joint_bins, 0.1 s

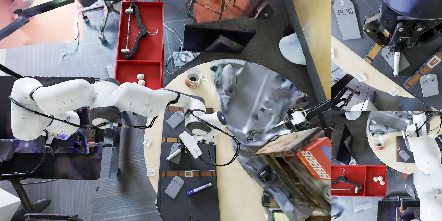R joints 9 72 -24 -54 1 95 -43, 648 -136 30, -46 -33 -82, 59 -81 0, 34. Camera 559 -212 1197, 0 24 -97, 100 0 0

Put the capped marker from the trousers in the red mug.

128 128 128 128 128 128 128 89
